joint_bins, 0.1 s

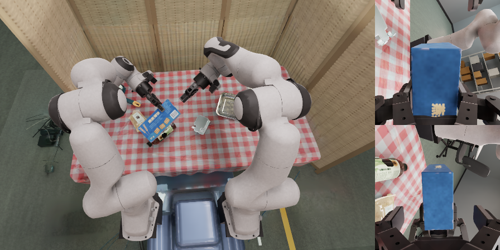R joints 0 23 9 -107 52 86 68, 458 35 266, -57 73 -38, -49 7 87, 85. L joints 20 27 -14 -108 -35 74 36, 424 135 239, -66 -68 -32, -49 6 87, 46. Camera -136 11 1120, 47 0 -88, -1 -100 0

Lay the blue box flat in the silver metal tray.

128 128 128 128 128 128 128 255 129 128 128 127 128 128 128 138
